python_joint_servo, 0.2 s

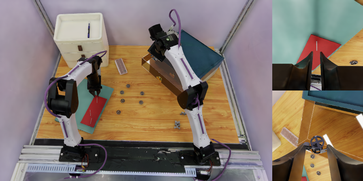R joints 27 136 152 -72 20 59, 507 -84 211, 62 -8 -78, -51 -79 -33, 45. L joints -9 113 85 -61 -4 -15, 335 259 54, 3 7 -100, 12 -99 -7, 12. Camera -164 1 957, 51 2 -86, 3 -100 -1
right.servo_j([0.464, 2.378, 2.659, -1.261, 0.357, 1.037])
right.gripper.move(0.045)
left.servo_j([-0.148, 1.968, 1.481, -1.058, -0.076, -0.266])
left.gripper.move(0.012)

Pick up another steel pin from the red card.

right.servo_j([0.459, 2.378, 2.681, -1.265, 0.380, 1.050])
right.gripper.move(0.039)
left.servo_j([-0.150, 1.982, 1.487, -1.063, -0.074, -0.267])
left.gripper.move(0.011)
